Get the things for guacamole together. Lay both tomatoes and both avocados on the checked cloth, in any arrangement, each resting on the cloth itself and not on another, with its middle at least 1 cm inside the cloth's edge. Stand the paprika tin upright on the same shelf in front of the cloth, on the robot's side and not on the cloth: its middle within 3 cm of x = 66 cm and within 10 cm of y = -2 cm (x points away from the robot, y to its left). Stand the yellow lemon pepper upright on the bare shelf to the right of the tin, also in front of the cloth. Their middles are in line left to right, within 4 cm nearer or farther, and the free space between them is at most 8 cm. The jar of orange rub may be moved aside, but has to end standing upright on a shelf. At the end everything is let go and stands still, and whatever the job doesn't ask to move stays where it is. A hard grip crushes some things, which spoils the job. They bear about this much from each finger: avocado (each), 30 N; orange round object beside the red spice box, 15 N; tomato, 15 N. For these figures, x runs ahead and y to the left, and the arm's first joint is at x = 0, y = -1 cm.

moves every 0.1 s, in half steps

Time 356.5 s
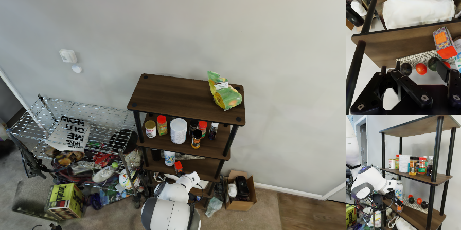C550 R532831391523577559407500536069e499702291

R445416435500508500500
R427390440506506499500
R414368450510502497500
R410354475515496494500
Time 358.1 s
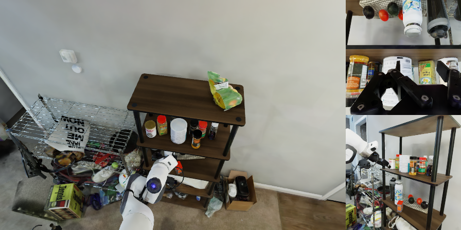C550 R493767401513558580401500516069e472694249

R469406600504484500500
R470406609504484500500
R467404617503484498500
R466402623504484500500
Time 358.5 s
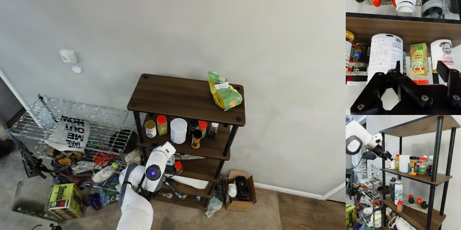C550 R489755411508557582400502509069e471694252

R466400623504484503500
R476426596505488504500
R484450573503492505500
R490470552503496505500
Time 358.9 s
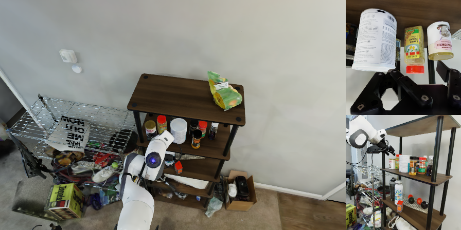C550 R486746420505557582400502504069e472694257

R491478542503496505500
R490480535505498504500
R491478533505498504500
R493480529505498504500
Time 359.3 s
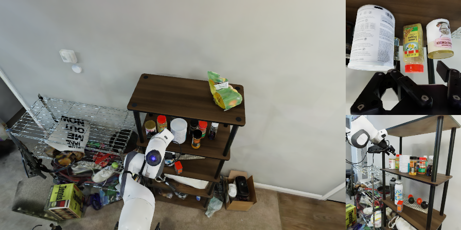C550 R485745423504557582400501504069e473694260

R497482523
R499490514
R501494506
hold
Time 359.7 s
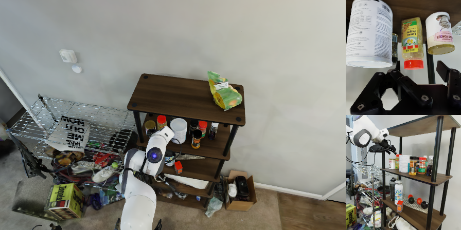C550 R485744425502556583400499503069e474694262

hold
R500500496
R500500496
R500500496
R500500496
R500500496
R500500496
R500500496
R500500496
R500500496
R500500496
R500500496
R500500496
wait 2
